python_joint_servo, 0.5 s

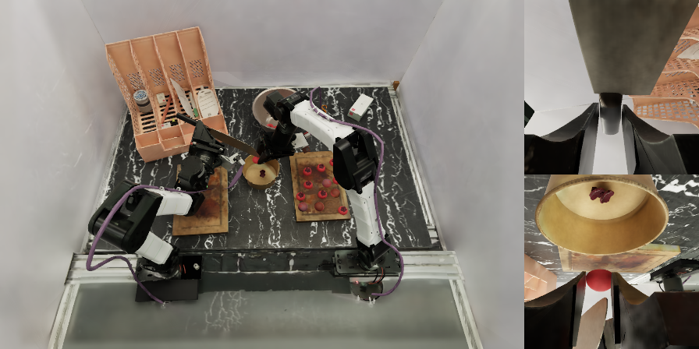R joints 33 126 110 -71 -19 109, 332 10 113, -13 30 -95, -97 -25 5, 26. L joints -28 86 22 67 -16 109, 379 196 225, 98 -19 5, 11 30 -95, 22. Camera -203 23 971, 48 -1 -88, -4 -100 -1
right.servo_j([0.581, 2.191, 1.920, -1.241, -0.331, 1.902])
right.gripper.move(0.026)
left.servo_j([-0.481, 1.500, 0.376, 1.174, -0.282, 1.903])
left.gripper.move(0.022)

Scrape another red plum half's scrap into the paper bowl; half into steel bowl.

right.servo_j([0.584, 2.190, 1.927, -1.240, -0.236, 1.903])
right.gripper.move(0.024)
left.servo_j([-0.455, 1.481, 0.367, 1.155, -0.290, 1.899])
left.gripper.move(0.000)
